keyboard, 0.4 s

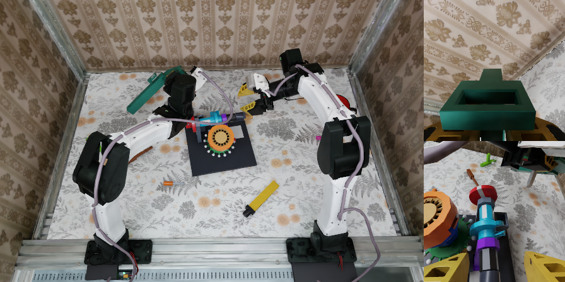R 79 752 575, -90 44 -1, -10 -20 97, 43. L -131 743 669, -19 26 95, 60 79 -10, 16. Camera 965, -2 87 50, 100 2 0

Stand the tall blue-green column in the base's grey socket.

R> a16 r14 w14 k3 e1 L> d20 r37 s29 i9 q1 l13 x16
